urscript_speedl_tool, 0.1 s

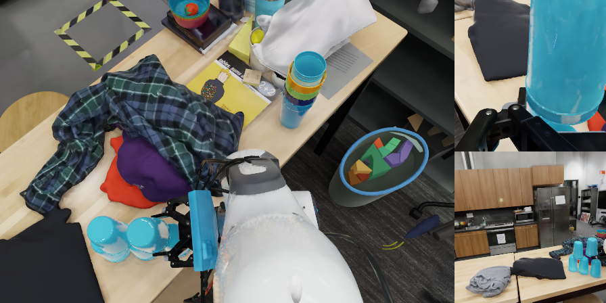R -151 750 126, -90 42 -6, -11 -10 99, 73. Camera 909, 0 92 39, 100 0 0

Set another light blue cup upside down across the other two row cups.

speedl(in_tool([-0.044, -0.005, 0.025, 0.01, -0.04, 0.08]), a=5)
rq_move(159)
